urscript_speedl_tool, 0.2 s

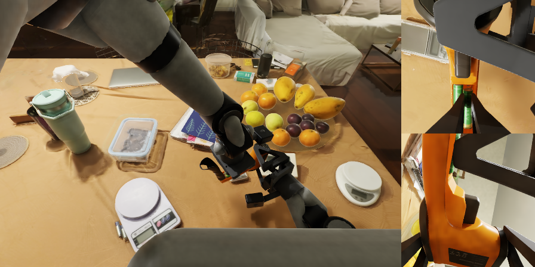R 159 441 342, -50 0 87, -20 -97 -11, 72. L 95 455 308, 25 96 15, 48 1 -88, 7. Base. Camera 591, 0 71 70, 100 0 0

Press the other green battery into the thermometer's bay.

speedl(in_tool([-0.006, 0.013, 0.005, -0.03, -0.01, -0.01]), a=5) # right
rq_move(165) # right
speedl(in_tool([0.025, 0.003, -0.081, 0.00, -0.05, -0.03]), a=5) # left
rq_move(231) # left
set_base([0.000, 0.000, 0.00])
